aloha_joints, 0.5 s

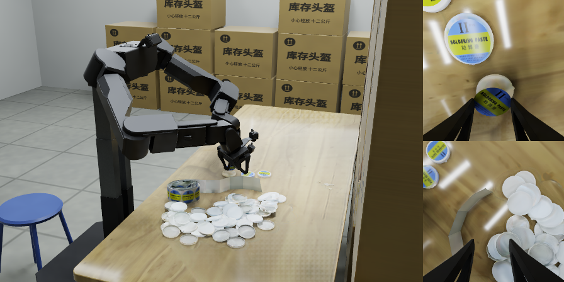R joints -57 39 69 -86 -65 5 63, 511 -159 114, 27 31 -91, 74 -67 -1, 43. L joints 57 -14 -87 91 71 67 -75, 407 27 38, 1 0 -100, -17 -99 0, 45. Camera 941 -1668 792, -32 88 -34, 94 34 0
[0.993, -0.251, -1.527, 1.586, 1.240, 1.172, -1.317, 0.45, -0.997, 0.689, 1.205, -1.501, -1.142, 0.095, 1.094, 0.43]

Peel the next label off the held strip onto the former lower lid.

[0.991, -0.254, -1.536, 1.589, 1.244, 1.166, -1.316, 0.35, -1.004, 0.695, 1.197, -1.496, -1.147, 0.096, 1.094, 0.44]
